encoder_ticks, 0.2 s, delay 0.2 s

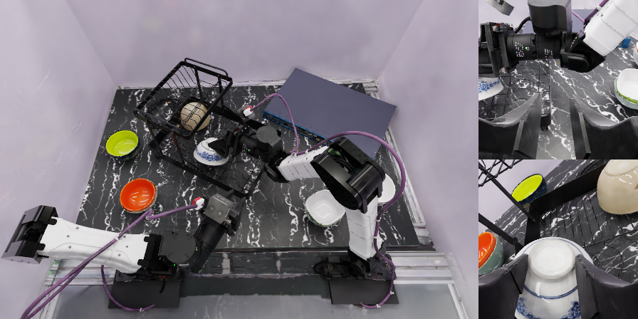R joints 41 118 59 57 -17 29, 369 114 141, 51 86 -4, 74 -47 -48, 49. L joints -95 51 23 33 -64 5, 129 44 243, 85 -52 4, -52 -86 0, 30. Camera -126 25 850, 51 2 -86, 0 -100 -2
2520,3393,2724,2693,1852,2377,49,962,2628,2307,2429,1324,2105,30

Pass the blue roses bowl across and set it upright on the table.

2523,3172,2572,2699,1940,2636,31,976,2651,2334,2449,1331,2107,30
